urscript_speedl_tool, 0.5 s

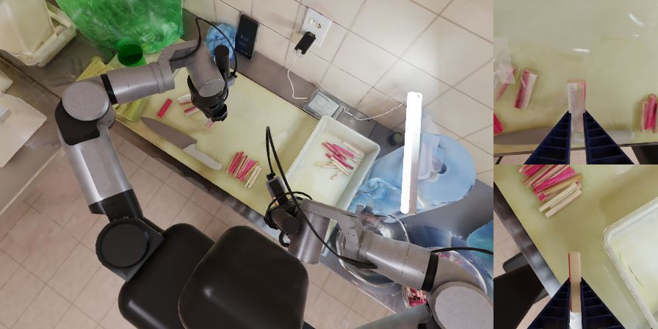R 100 875 92, -15 94 31, 89 -1 45, 14. L -115 879 382, 0 100 0, 79 0 -62, 17. Camera 962, 0 97 25, 100 0 0

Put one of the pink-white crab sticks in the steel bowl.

speedl(in_tool([-0.110, 0.077, -0.054, 0.00, 0.00, 0.00]), a=5) # right
rq_move(228) # right
speedl(in_tool([-0.042, 0.123, -0.001, 0.00, 0.00, -0.46]), a=5) # left
rq_move(218) # left
